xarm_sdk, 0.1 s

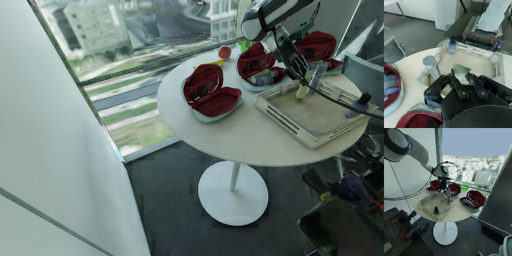R 540 -80 102, -70 -32 -64, -42 91 -1, 37. Camera 146 562 500, 67 -26 -70, -43 -90 -8
arm.set_servo_cartesian([540.0, -79.9, 102.3, -179.4, -50.2, -155.9])
arm.set_gripper_position(353)

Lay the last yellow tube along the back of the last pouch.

arm.set_servo_cartesian([540.2, -66.6, 138.7, -175.4, -45.6, -163.4])
arm.set_gripper_position(4)
